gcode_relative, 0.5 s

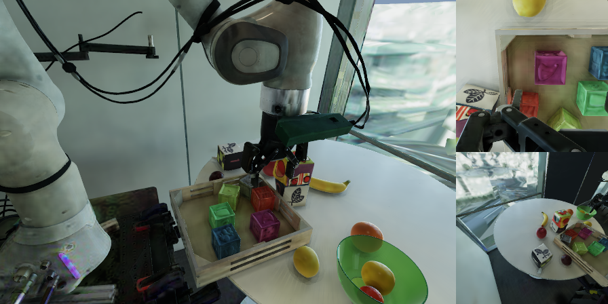R 442 -98 179, 0 0 -100, -100 -2 0, 88. Camera 189 -450 480, 33 81 -48, 93 -36 2

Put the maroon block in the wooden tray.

G91 G1 X0.4 Y-0.3 Z-0.6
